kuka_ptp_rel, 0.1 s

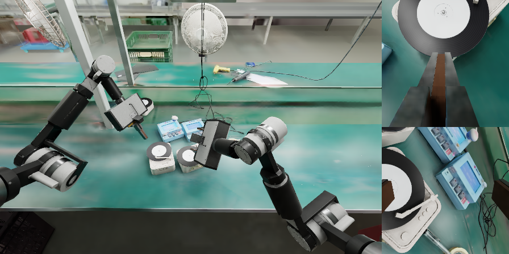R joints 139 -102 -122 -100 7 95 -38, 597 -22 145, 71 34 -61, 70 -31 64, 74. L joints -145 -95 118 -65 -56 111 76, 658 191 100, -26 -44 -86, -86 51 0, 0. Torso joints 489. Base. Head 0 43. Camera 130 0 637, 74 0 -68, 0 -100 0

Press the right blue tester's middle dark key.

R: PTP_REL {A1 1.90, A2 -0.24, A3 1.23, A4 4.93, A5 1.45, A6 -0.06, A7 5.51}
L: GRIP(0.3)
